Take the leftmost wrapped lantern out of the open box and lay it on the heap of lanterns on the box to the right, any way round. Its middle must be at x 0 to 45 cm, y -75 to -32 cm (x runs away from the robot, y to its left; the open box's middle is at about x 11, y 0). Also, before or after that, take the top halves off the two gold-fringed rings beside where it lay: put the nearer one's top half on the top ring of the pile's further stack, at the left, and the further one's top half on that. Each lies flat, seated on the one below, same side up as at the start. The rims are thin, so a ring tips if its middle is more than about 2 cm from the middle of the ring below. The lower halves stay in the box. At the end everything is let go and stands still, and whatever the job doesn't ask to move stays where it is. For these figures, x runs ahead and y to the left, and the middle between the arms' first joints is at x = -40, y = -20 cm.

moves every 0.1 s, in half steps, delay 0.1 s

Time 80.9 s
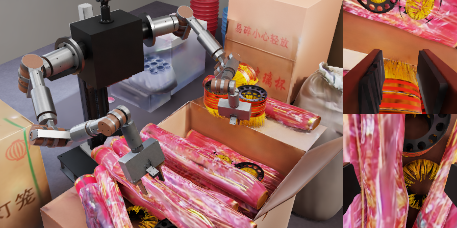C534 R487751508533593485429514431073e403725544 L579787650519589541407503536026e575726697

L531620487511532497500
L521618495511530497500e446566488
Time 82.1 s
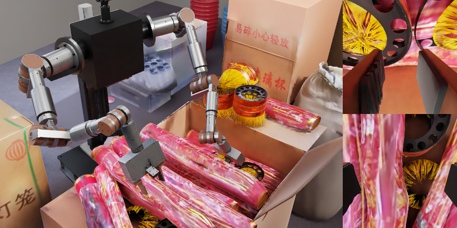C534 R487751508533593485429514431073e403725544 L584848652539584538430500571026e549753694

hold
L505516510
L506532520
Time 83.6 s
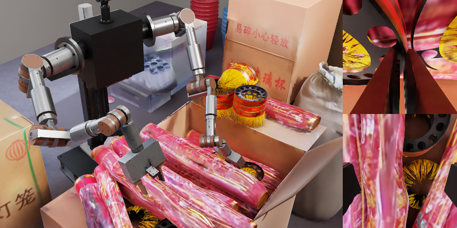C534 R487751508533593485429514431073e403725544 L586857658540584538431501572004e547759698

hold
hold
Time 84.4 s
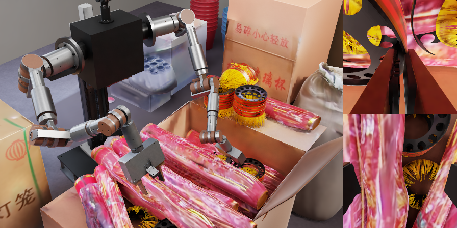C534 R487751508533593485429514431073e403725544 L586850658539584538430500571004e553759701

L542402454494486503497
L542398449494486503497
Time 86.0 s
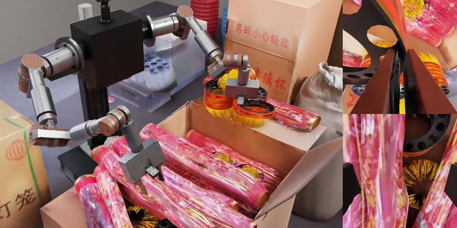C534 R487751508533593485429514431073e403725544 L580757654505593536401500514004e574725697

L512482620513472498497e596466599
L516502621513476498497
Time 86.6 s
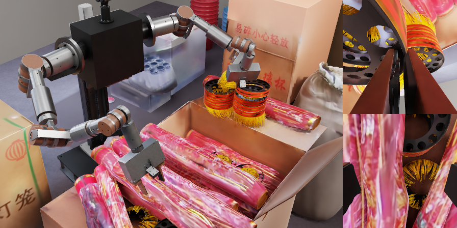C534 R487751508533593485429514431073e403725544 L583755689493588548401500486004e597720725

L502534524513496501497e511488518
L500528508509500502497e510472509
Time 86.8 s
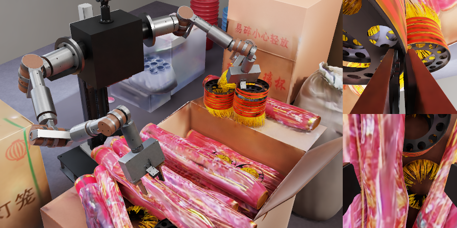C534 R487751508533593485429514431073e403725544 L583760693492585552401501483004e598720728

L503512506
hold
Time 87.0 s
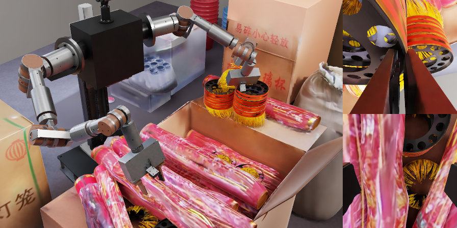C534 R487751508533593485429514431073e403725544 L583762694491584554401500483004e599718729

hold
hold
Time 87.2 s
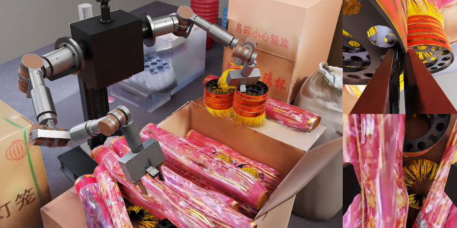C534 R487751508533593485429514431073e403725544 L583762694491583555401500483004e599718729

L500500500500500500514
L500500500500500500514
L500500500500500500506
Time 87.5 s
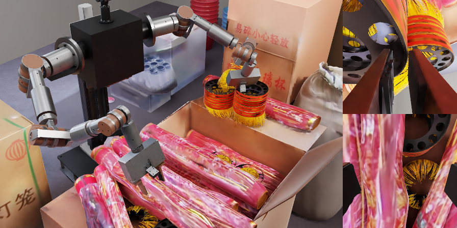C534 R487751508533593485429514431073e403725544 L583762694491583555401500483014e599718729

hold
hold
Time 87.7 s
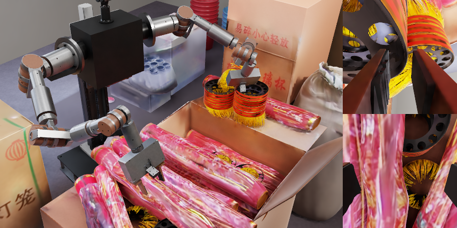C534 R487751508533593485429514431073e403725544 L583762694491583555401500483017e599718729

hold
L500486500500500500508
L499474499500500500508
L495458485487500496500
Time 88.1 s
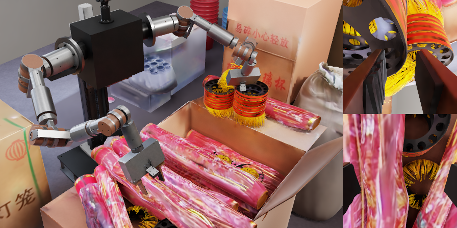C534 R487751508533593485429514431073e403725544 L583761694491583555401500483024e600717729

L489444474474500495500e512448514
L486438462464500494500e514446521
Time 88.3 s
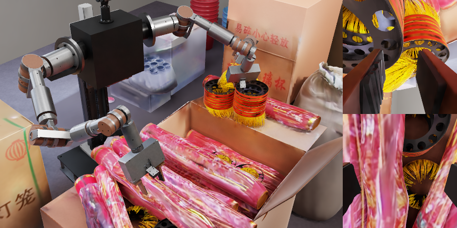C534 R487751508533593485429514431073e403725544 L582756692492587549401500483025e600713729

L487440458459500492500
L489456468466500493500
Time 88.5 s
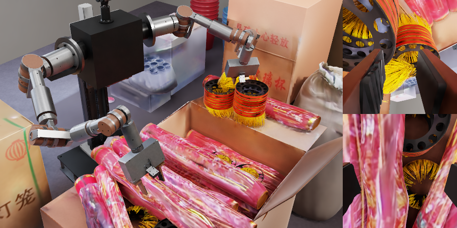C534 R487751508533593485429514431073e403725544 L580748687494594533401500483025e602708732

L492470479479500494500
L495486490491500498500
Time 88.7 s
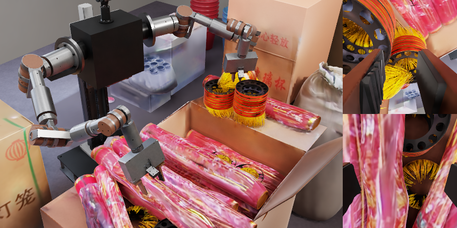C534 R487751508533593485429514431073e403725544 L579745685496596526401501483025e602706733

L499496499
hold
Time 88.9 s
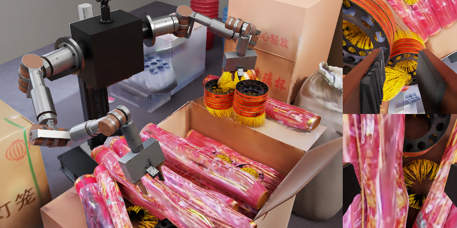C534 R487751508533593485429514431073e403725544 L579744684497597524401501483025e602706733

hold
hold
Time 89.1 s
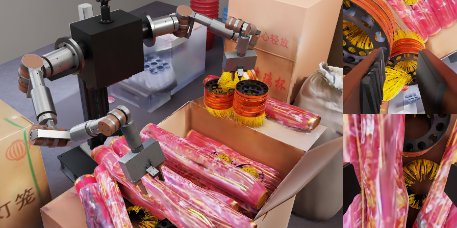C534 R487751508533593485429514431073e403725544 L579744684497597524401501483025e602706733

hold
hold
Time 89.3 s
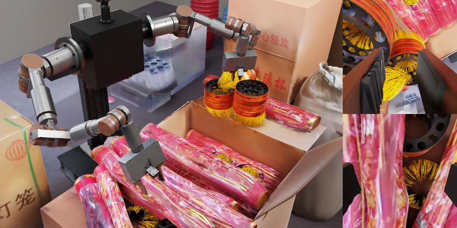C534 R487751508533593485429514431072e403725544 L579744684497597524401501483025e602706733

hold
hold
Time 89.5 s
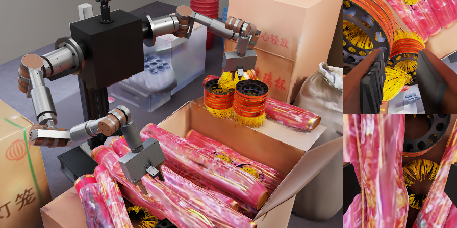C534 R487751508533593485429514431072e403725544 L579744684497597524401501483025e602706733

hold
hold
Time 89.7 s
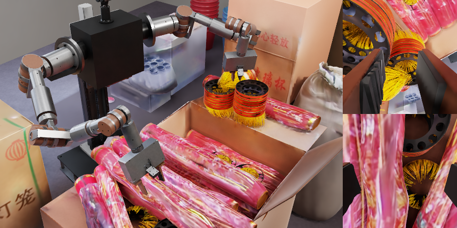C534 R487751508533593485429514431072e403725544 L579744684497597524401501483025e602706733

hold
hold
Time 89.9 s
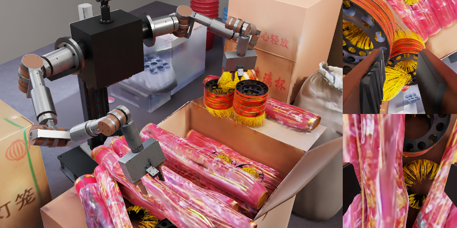C534 R487751508533593485429514431072e403725544 L579744684497597524401501483025e602706733

hold
hold
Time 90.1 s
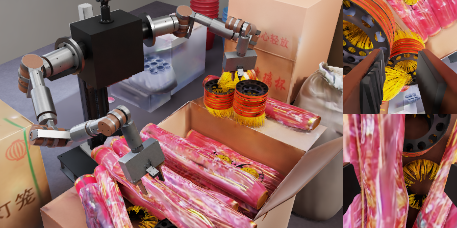C534 R487751508533593485429514431072e403725544 L579744684497597524401501483025e602706733

done
